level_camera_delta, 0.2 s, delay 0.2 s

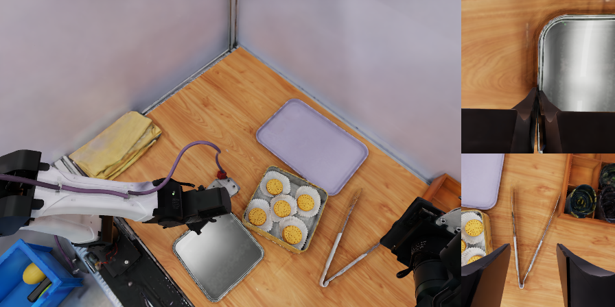R 325 485 76, 49 60 64, 82 -7 -57, 51. L -77 745 156, 27 93 24, 65 0 -76, 2. Camera 764, 0 90 43, 100 0 0

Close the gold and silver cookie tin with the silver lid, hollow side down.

R439493488507479521499 L525417511499505490498
